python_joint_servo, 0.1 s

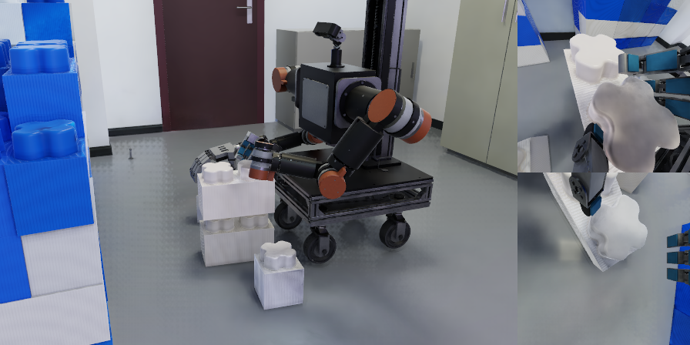R joints 87 -108 90 83 -55 -1 -147, 394 -406 228, -8 -1 -100, -85 52 6, 140, tips -101 -35 149, -163 -200 128, -134 -218 125, -105 -237 123. L joints -120 -103 -71 68 -74 -84 -71, 364 -2 405, 50 -3 -87, 17 -98 13, 66, tips -101 49 144, -128 161 144, -100 178 142, -31 118 106. Camera 943 1677 1041, -32 -88 -34, -94 34 0
right.servo_j([1.527, -1.877, 1.567, 1.443, -0.959, -0.020, -2.567])
right.gripper.move(0.140)
right.move_thumb(-0.101, -0.035, 0.149)
right.move_index(-0.163, -0.200, 0.128)
right.move_middle(-0.134, -0.218, 0.125)
right.move_ring(-0.105, -0.237, 0.123)
left.servo_j([-2.092, -1.804, -1.242, 1.187, -1.295, -1.464, -1.235])
left.gripper.move(0.066)
left.move_thumb(-0.101, 0.049, 0.144)
left.move_index(-0.128, 0.161, 0.144)
left.move_middle(-0.100, 0.178, 0.142)
left.move_ring(-0.031, 0.118, 0.106)

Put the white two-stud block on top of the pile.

right.servo_j([1.488, -1.887, 1.561, 1.473, -0.974, -0.009, -2.578])
right.gripper.move(0.142)
right.move_index(-0.163, -0.200, 0.127)
right.move_middle(-0.134, -0.218, 0.126)
left.servo_j([-2.090, -1.795, -1.191, 1.148, -1.330, -1.408, -1.203])
left.gripper.move(0.056)
left.move_thumb(-0.102, 0.049, 0.144)
